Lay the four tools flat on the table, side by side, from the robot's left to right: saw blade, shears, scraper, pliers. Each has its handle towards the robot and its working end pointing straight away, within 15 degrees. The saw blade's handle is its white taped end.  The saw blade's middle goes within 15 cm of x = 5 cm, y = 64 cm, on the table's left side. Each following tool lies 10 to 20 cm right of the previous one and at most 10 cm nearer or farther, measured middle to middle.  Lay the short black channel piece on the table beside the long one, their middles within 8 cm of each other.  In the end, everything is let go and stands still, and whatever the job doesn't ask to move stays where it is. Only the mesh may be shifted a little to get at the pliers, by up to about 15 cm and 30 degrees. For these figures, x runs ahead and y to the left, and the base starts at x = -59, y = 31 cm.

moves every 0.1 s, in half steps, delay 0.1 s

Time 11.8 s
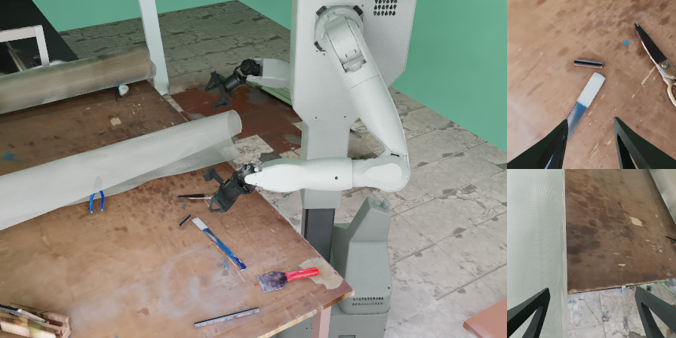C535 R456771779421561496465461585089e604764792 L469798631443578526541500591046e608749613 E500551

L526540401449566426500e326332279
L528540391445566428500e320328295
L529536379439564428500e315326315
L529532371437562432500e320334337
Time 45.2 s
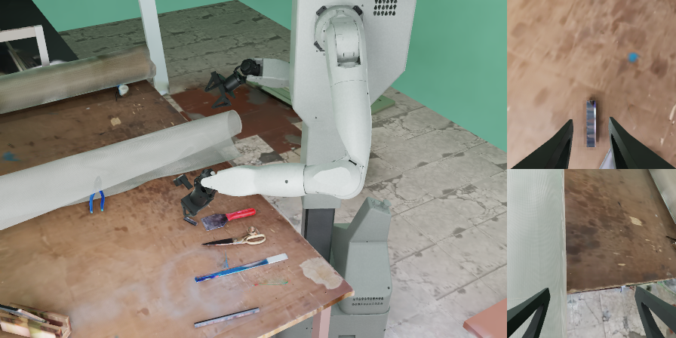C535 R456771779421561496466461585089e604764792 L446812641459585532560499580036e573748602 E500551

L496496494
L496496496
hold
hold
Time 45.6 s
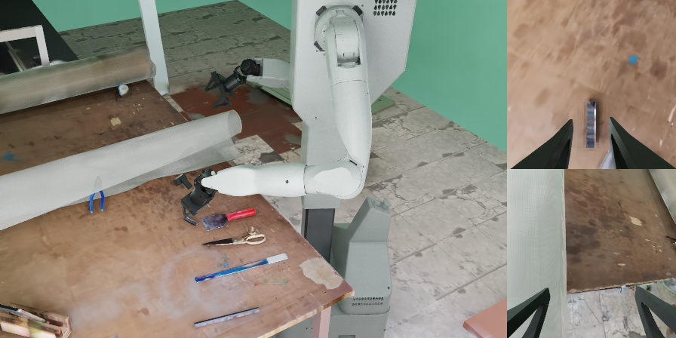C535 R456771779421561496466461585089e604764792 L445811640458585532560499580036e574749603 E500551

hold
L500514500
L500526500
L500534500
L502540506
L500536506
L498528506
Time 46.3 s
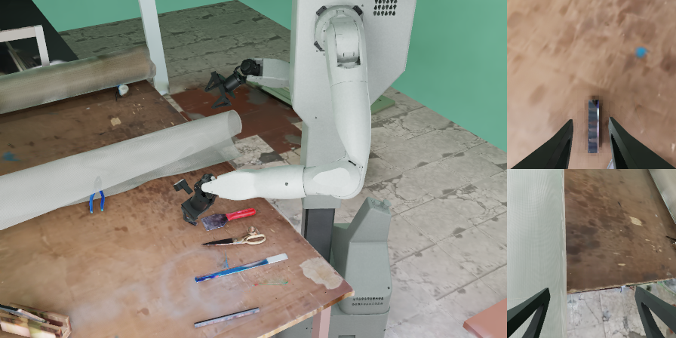C535 R456771779421561496466461585089e604764792 L446817640459585532560499580036e573749604 E500551

L496518504
L496516504
L498514504
L498512504
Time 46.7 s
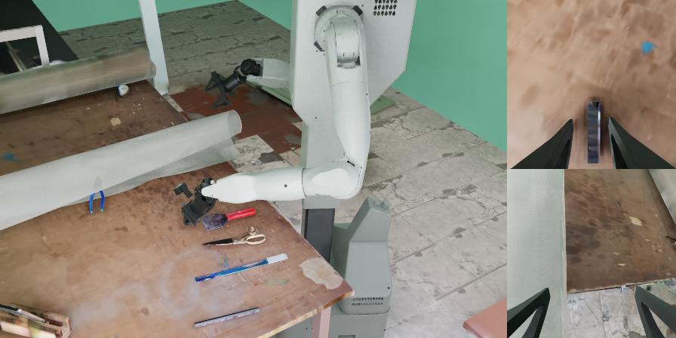C535 R456771779421561496466461585089e604764792 L445820640459585532560499580036e573750605 E500551

L500508504
L500510504e498496494
L500510504500500502470e498496494
L500510504500502502470
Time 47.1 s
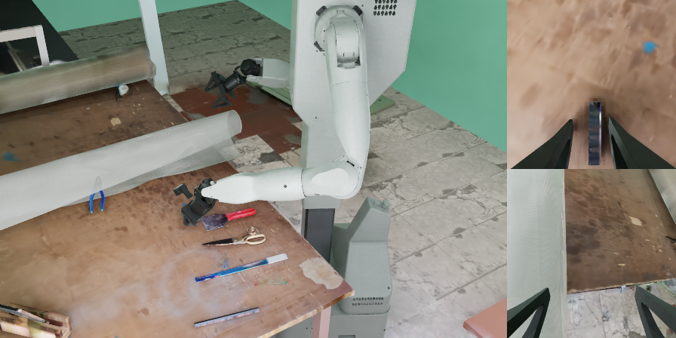C535 R456771779421561496466461585089e604764792 L445821639458585531559500581030e572750605 E500551

L506508508502502500483
L506508510
L506506510
L506506508
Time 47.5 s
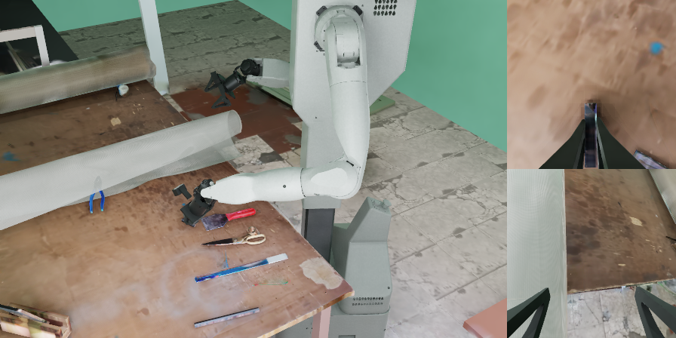C535 R456771779421561496465461585089e604764792 L444821638457585530559501581011e572750604 E500551

L506506508
L504506508
L506496508
L506484508
L506462504
L500440496
L493442486
L491456480
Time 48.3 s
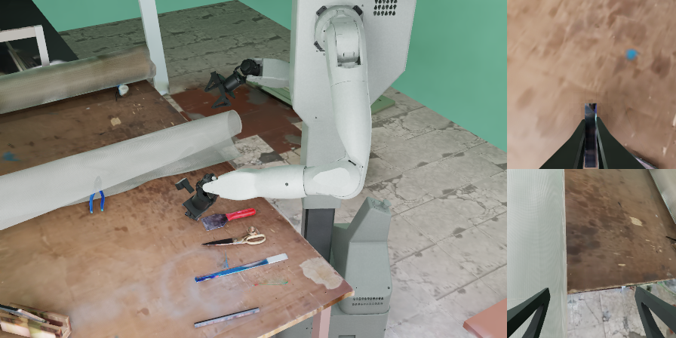C535 R456771779421561496465461585089e604764792 L446815642458585533560498580011e573749603 E500551

L494478488
L494488490
L494492492
L496492492
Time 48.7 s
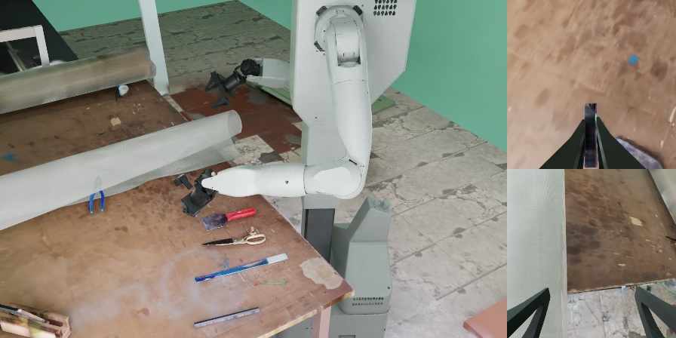C535 R456771779421561496465461585089e604764792 L445811640457585532560500580011e573747602 E500551

L496494492
L496494494
L496496494
L498498496
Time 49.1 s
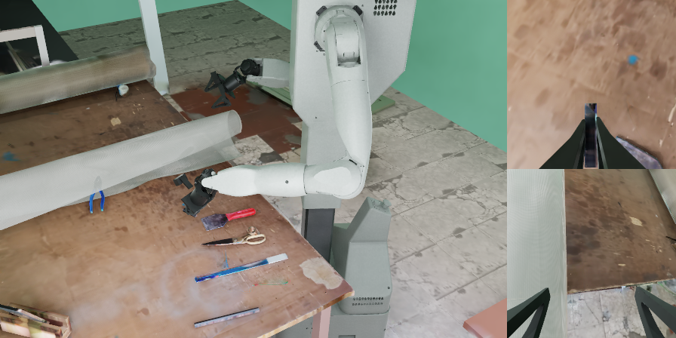C535 R456771779421561496465461585089e604764792 L445811640458585532560500580011e573747601 E500551

hold
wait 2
L505498484500496500490
L509498470500494500490
L522498437500486500490
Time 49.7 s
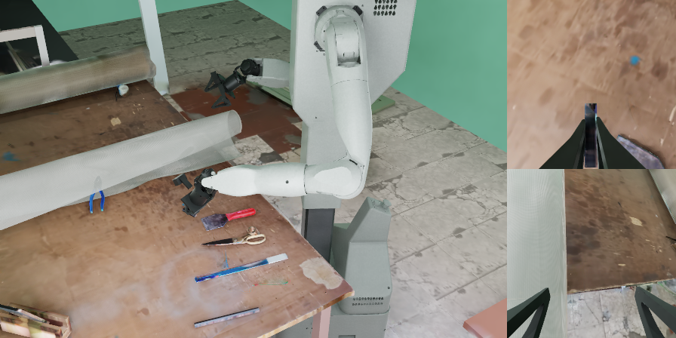C535 R456771779421561496465461585089e604764792 L445810639457584532559500581011e575747601 E500551

L535500413500480498490
L546502400498476498490
L550506400498478498490
L550506404500478498490e553474478
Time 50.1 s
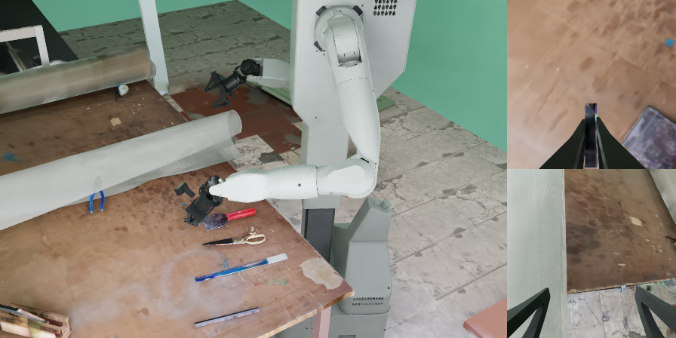C535 R456771779421561496466461585089e604764792 L450807620452584524546501589011e583744598 E500551

L548506402500478498490e549472480
L546502396500478498490
L542500393498476500490
L544508400500476498490
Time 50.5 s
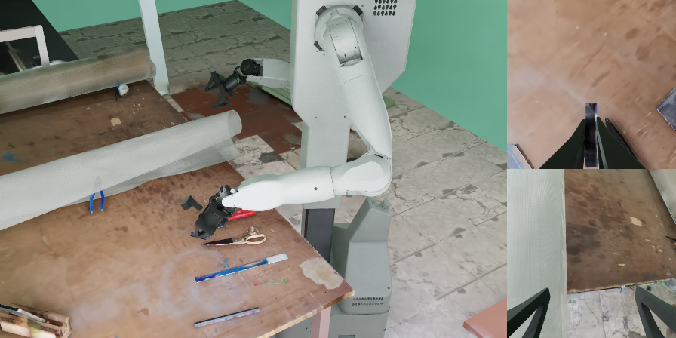C535 R456771779421561496466461585089e604764792 L457805600449584516531500595011e592740595 E500551

L548512402502476498490
L546512402502476498490e532482491
L544512400500476498490e528480489
L544510396498478498490
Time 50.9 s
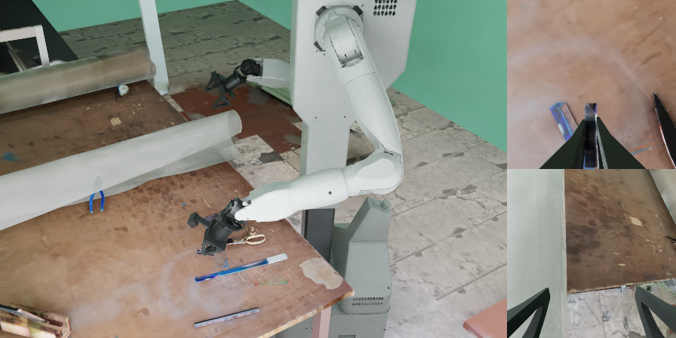C535 R456771779421561496466461585089e604764792 L465805579447585508513499599011e598738595 E500551

L540506389498476500490
L540508393500474500490
L542514399502474500490
L544518400502476500490e506490492
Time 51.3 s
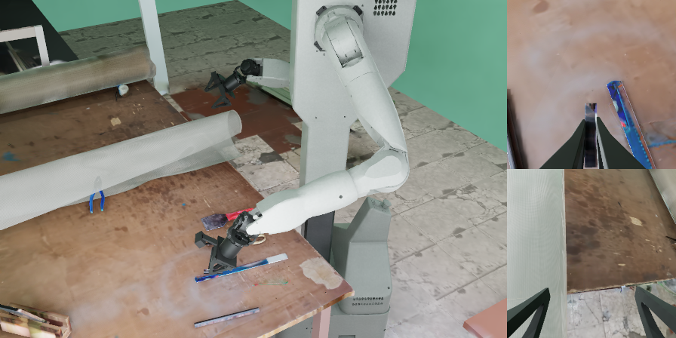C535 R456771779421561496466461585089e604764792 L472805557447585498497500600011e601735594 E500551

L544518398500476500490e502486488
L544514392498476498490
L536506387498476500490
L532514397500476502490
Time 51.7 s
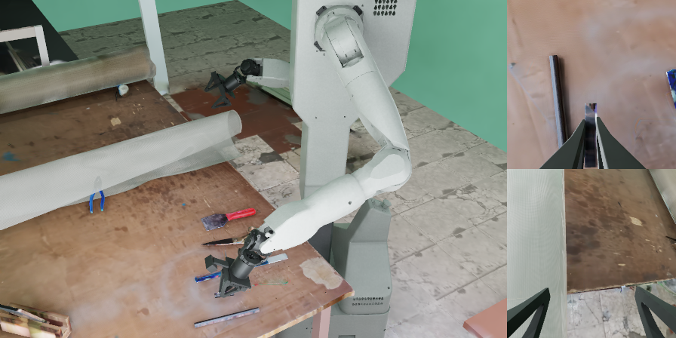C535 R456771779421561496466461585089e604764792 L481808537449585490479500598011e601734593 E500551

L530518403500478502490
L521534433500484502490
L512546458498490500490
L501544484e480502497
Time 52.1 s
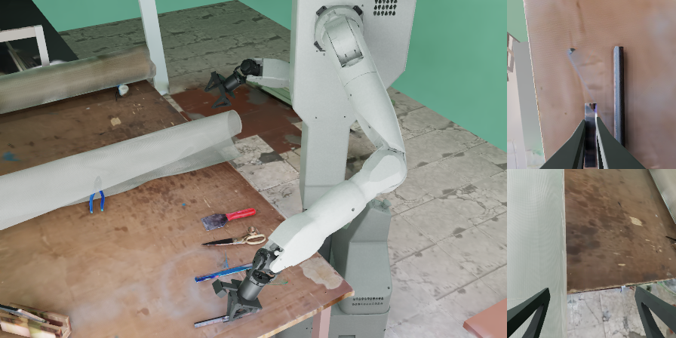C535 R456771779421561496466461585089e604764792 L487813520451585482466500594011e597735592 E500551

L498536496e486500495
L498522496
L496512490
L496510494
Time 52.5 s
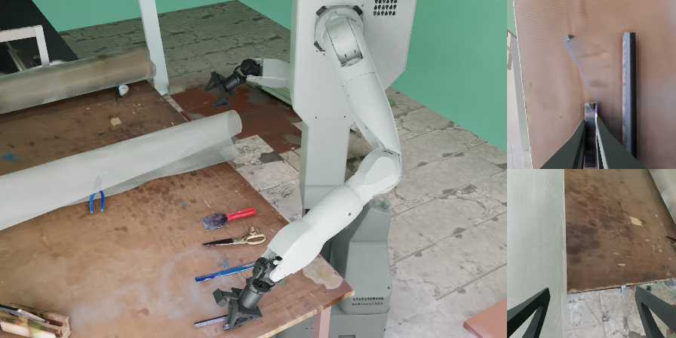C535 R456771779421561496466461585089e604764792 L487820520451585482465499594011e595735592 E500551

L496508500
L500506500500500502521
L500504498500500502521
L500504498500500500518
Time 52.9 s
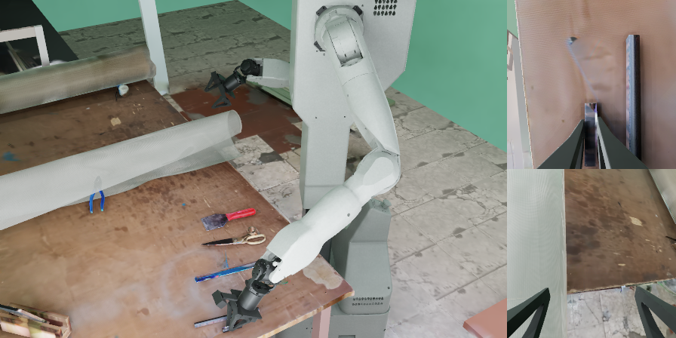C535 R456771779421561496466461585089e604764792 L487820519451585482465500594020e594736592 E500551

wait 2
L502504500
hold
L500490500
L502478500
L502448502
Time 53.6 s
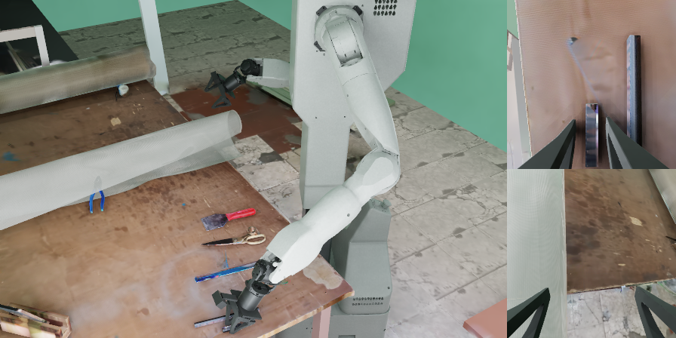C535 R456771779421561496466461585089e604764792 L487820519450585482465500594030e594735592 E500551

L504422500
L502408500
L502410500
L504440506
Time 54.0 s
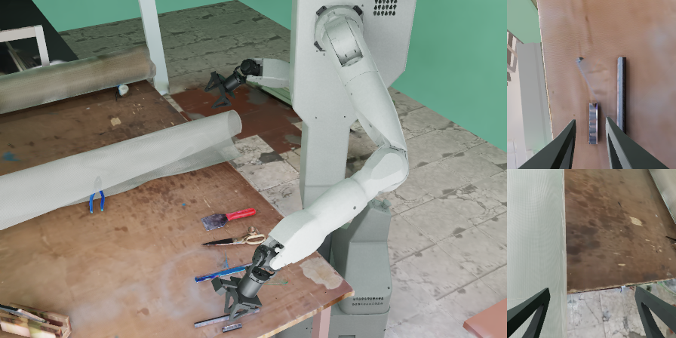C535 R456771779421561496466461585089e604764792 L486804518450585482465500594030e599731590 E500551

L504464506e521468481
L504488506e513474484
L508500502
hold
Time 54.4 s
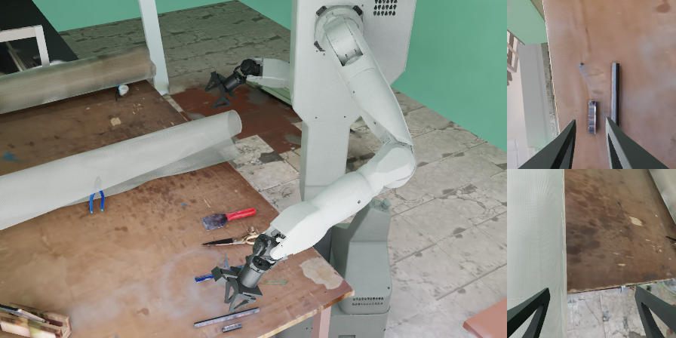C535 R456771779421561496466461585089e604764792 L487797519451585482465499594030e602727587 E500551

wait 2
B504496495
B506492489
B509488485
B510485482
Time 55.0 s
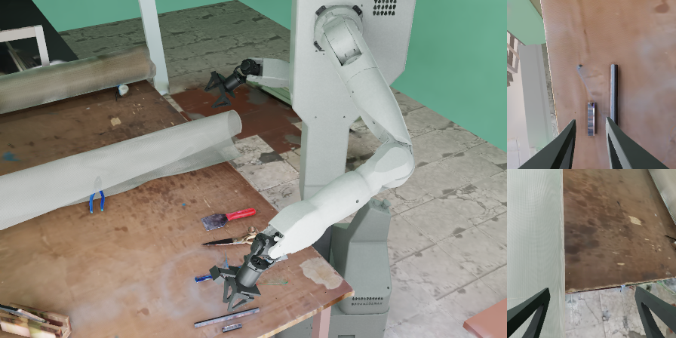C535 R456771780421561496466461585089e604764792 L486797519451585482466500594030e601726587 E500551

B510484481
B510484481
B510484481
B510484481
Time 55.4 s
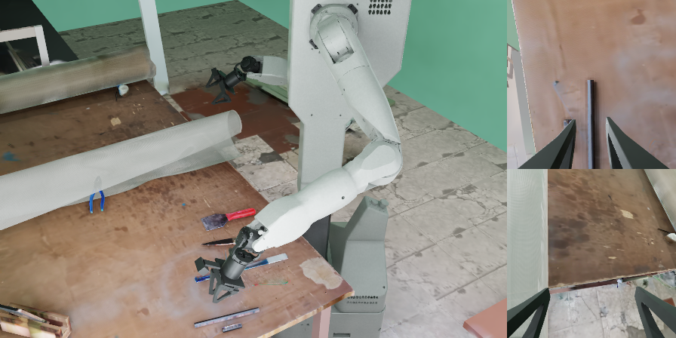C535 R456771789420561500470461587089e604764794 L474797528450585484470500595030e593726590 E500551

B511484481
B511484481
B511484481
B510484481
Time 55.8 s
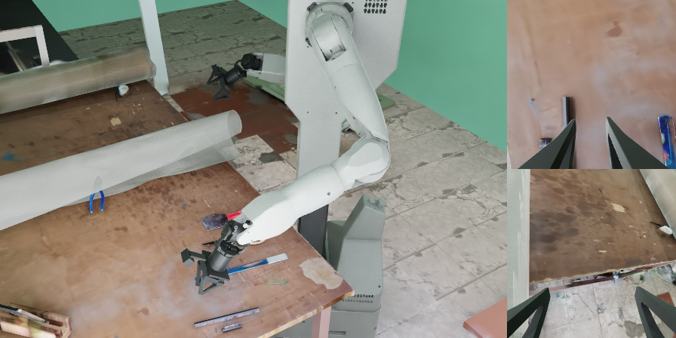C535 R456771798420561503473461588089e605764797 L464797536449585486474500597030e585726593 E500551

B510484481
B510485482
B510485482
B511485482
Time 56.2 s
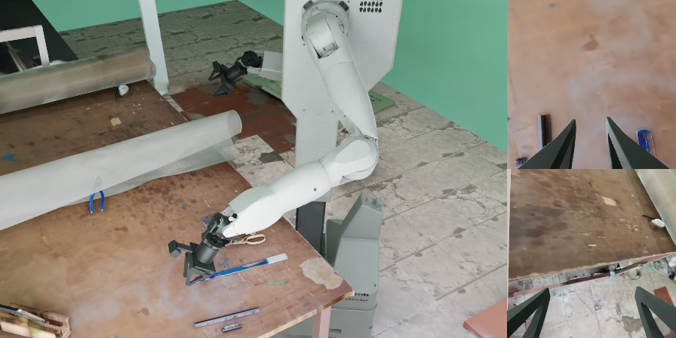C535 R457771805421561506476461589089e605764799 L455797543449585488477500597030e578726596 E500551

B511485481
B511484481
B510484481
B510484481
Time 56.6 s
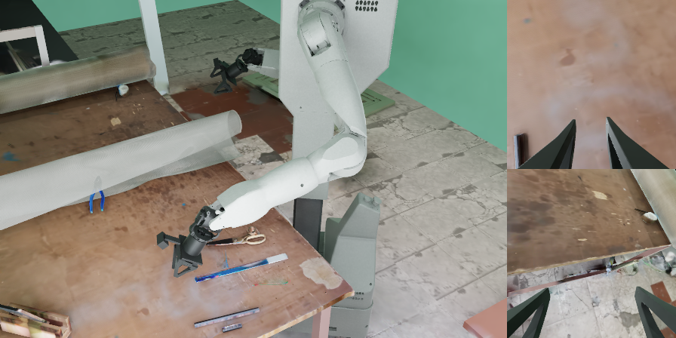C535 R457771814421561509480461590089e606764802 L446797552448585490481500598030e570726600 E500551

B510484481
B510484481
B511485481
B511485482
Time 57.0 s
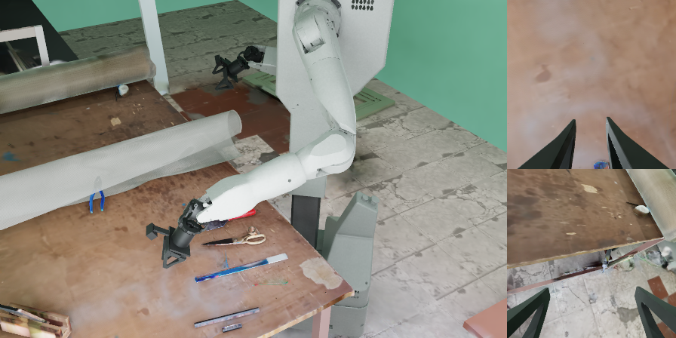C535 R459771823421561512484461590089e607764805 L435797562448585492486500599030e562726605 E500551

B511485482
B510485481
B510484481
B510484481
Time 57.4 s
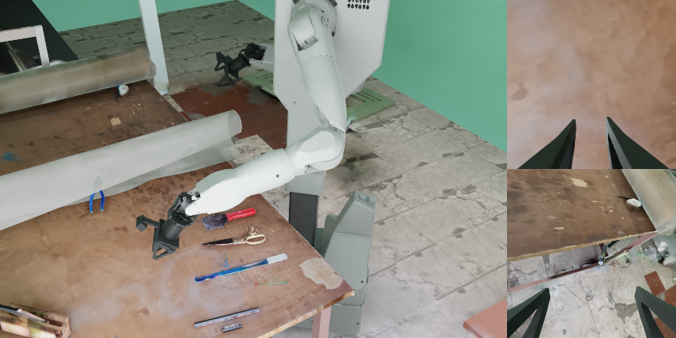C535 R460771832422561516488461591089e607764807 L427797572448585494489500599031e555726609 E500551

B510484481
B510484481
B510484482
B510484481
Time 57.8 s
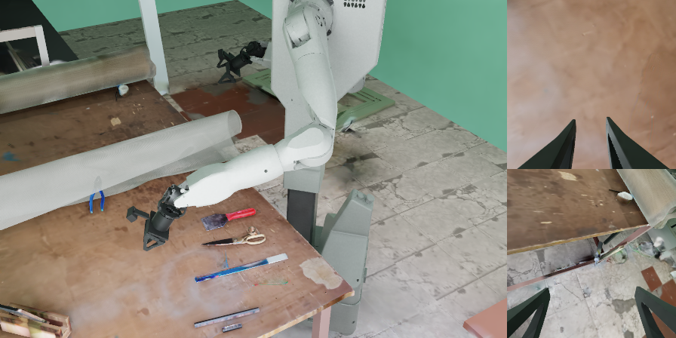C535 R462771840423561519491461591089e608764810 L418797581448585497493500600031e548726614 E500551

B507488487
B505492493
hold
hold
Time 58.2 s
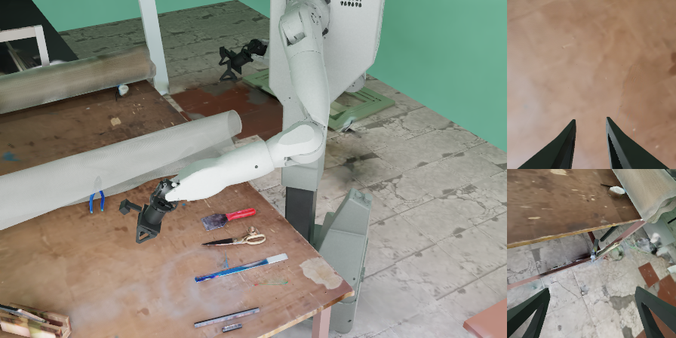C535 R464771846423561521494461592089e608764811 L412797589447585498496500600031e543726617 E500551

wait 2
L493500512499506502500
L484500523499514502500
L464500548499528502508
L445494562499538504508e448454471
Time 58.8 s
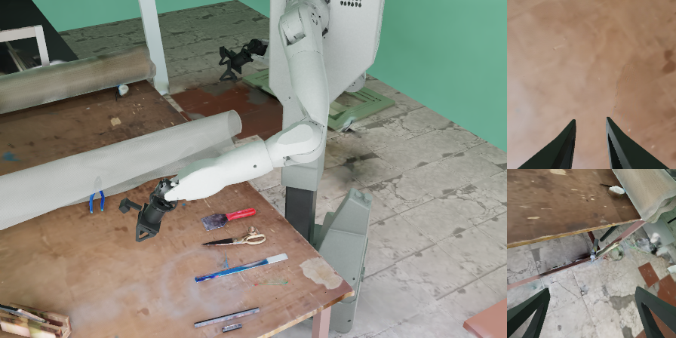C535 R464771846423561521494461592089e608764812 L411799594448585502503499600032e541725617 E500551

L433484565498542507511e433450471
L429478562498542507507
L428478560498540507509
L433480557498536507507
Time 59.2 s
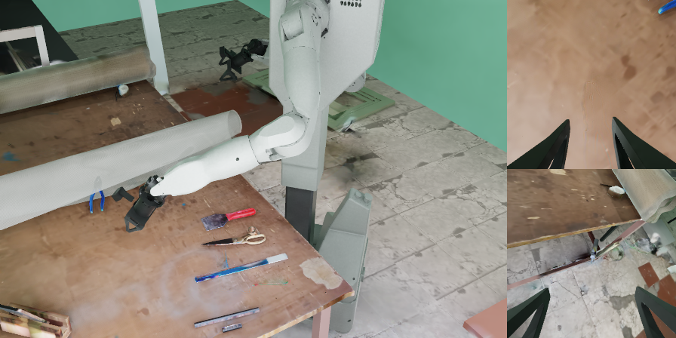C535 R464771846423561521494461592089e608764812 L401800608449584518532499595044e531718613 E500551

L451480531500522506500
L456482529500520506506
L471490521499516504505
L472496531501518502500
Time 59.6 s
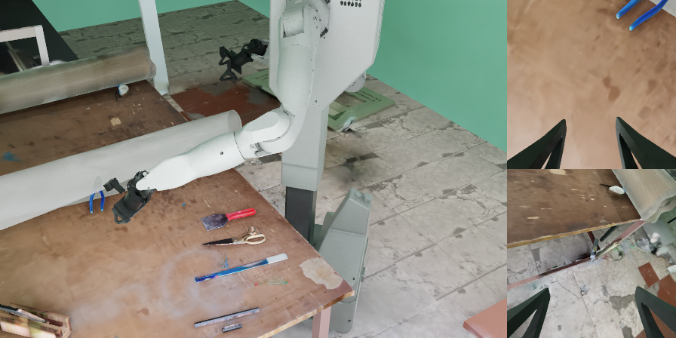C535 R464771846423561521494461592089e608764812 L393798617452583527548500588051e521715613 E500551

L465484525502516506500
L461488530500518506506
L465486525502516506506
L465488529501518504500
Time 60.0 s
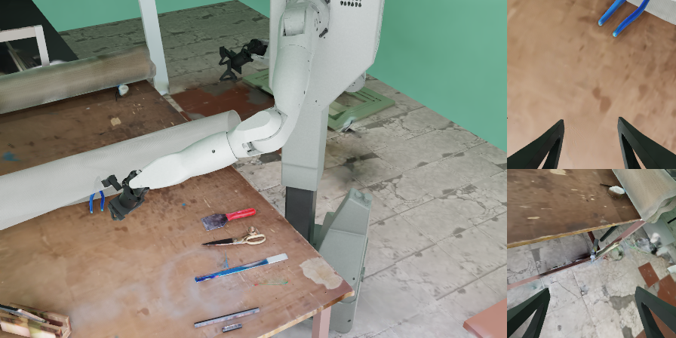C535 R464771846423561521494461592089e608764812 L389799623455583533559499581056e515716615 E500551

L470488525501514504500
L465488531501516504505
L469488528502516506505
L466494533501518504500
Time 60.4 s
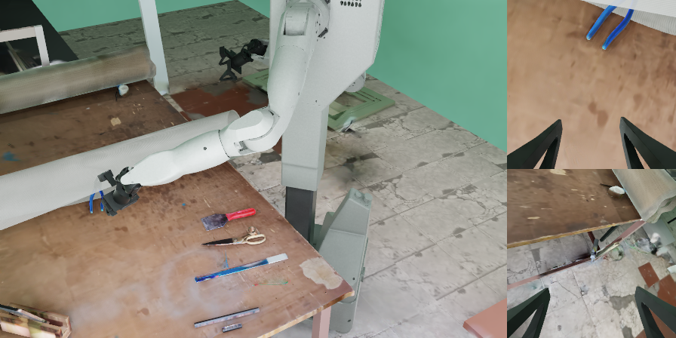C535 R464771846423561521494461592089e608764812 L384798628458583538567500574060e509717617 E500551

L472492531503516503500
L466494533501518504506
L470490532504516505506
L464490533502518506500
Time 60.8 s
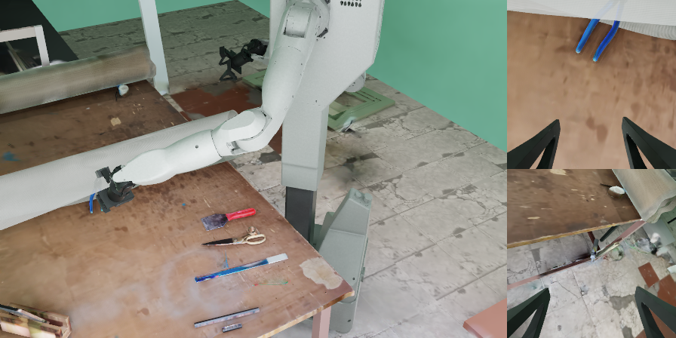C535 R464771846423561521494461592089e608764812 L380798633463582543576500565064e503719621 E500551

L472492531503516503500
L468496532501518502506
L470492534503516503506
L462492536502518506500
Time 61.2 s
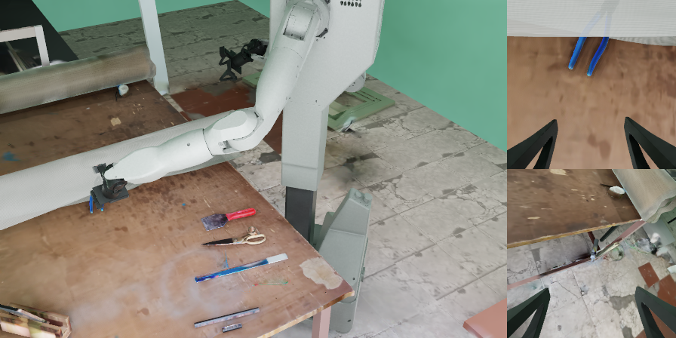C535 R464771846423561521494461592089e608764812 L376798639468582548583499556069e496721626 E500551

L470492534503516503500
L468496534503518503505
L472492533503516503505
L466494535503518503500
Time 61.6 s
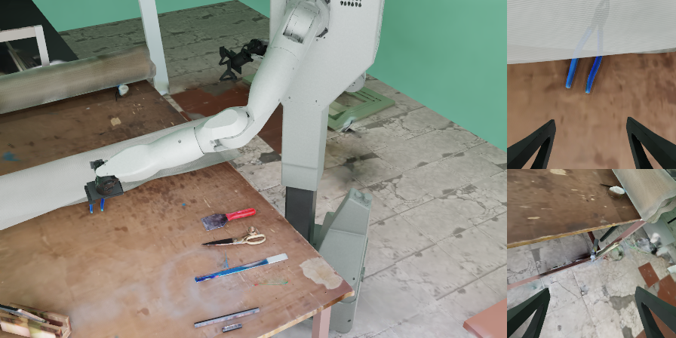C535 R464771846423561521494461592089e608764812 L371798645473581553589500546073e488723633 E500551

L473494531503516503500
L465494537503518503505
L475494530502514501505
L470496534501516502500
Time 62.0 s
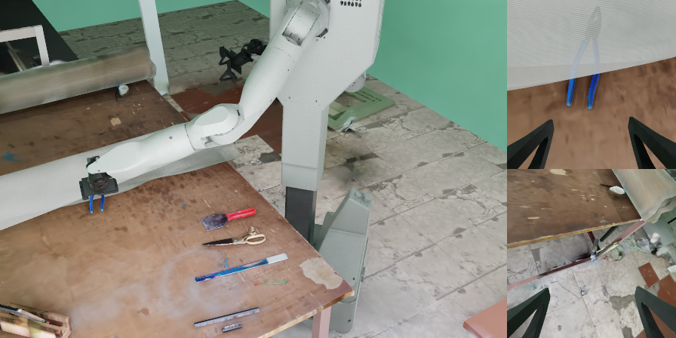C535 R464771846423561521494461592089e608764812 L367798650480580556594499535077e480723640 E500551

L475492530503514503500
L476494526501512504500
L477494528503514503500
L486500517500510500500
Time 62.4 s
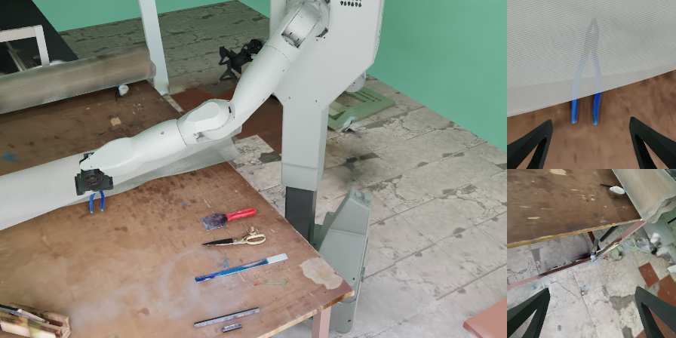C535 R464771846423561521494461592089e608764812 L363797655484579559597500526078e473723647 E500551

L489496512
L495494510
hold
L501502496
